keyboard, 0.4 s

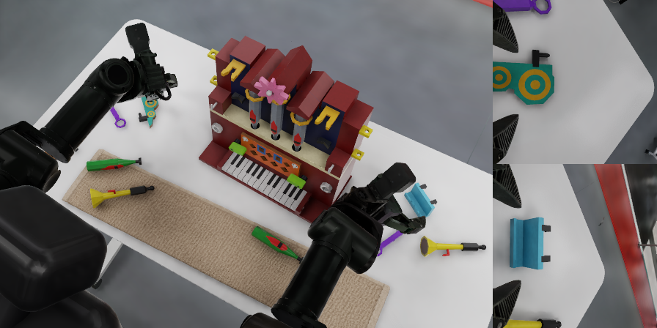R 394 1162 553, 75 57 33, 40 0 -92, 88. L -252 1170 878, -16 87 47, 95 1 32, 77. Camera 1204, 0 87 49, 100 0 0

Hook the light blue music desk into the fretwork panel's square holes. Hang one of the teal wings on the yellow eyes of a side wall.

R> d22 f18 w9 L> a3 f25 w13
